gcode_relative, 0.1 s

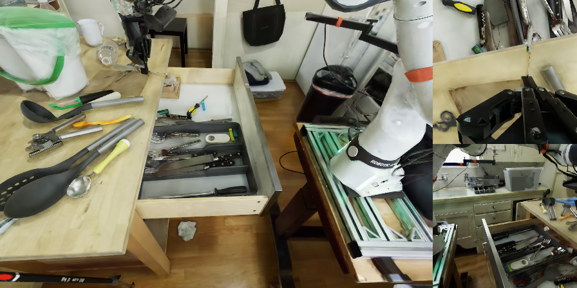R 722 -232 93, 4 -1 -100, 14 99 0, 3. Camera 486 372 419, -3 -66 -75, -100 -2 5

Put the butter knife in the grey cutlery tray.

G91 G1 X0.0 Y0.0 Z0.0 A0.0 B0.0 C0.0 S0.1
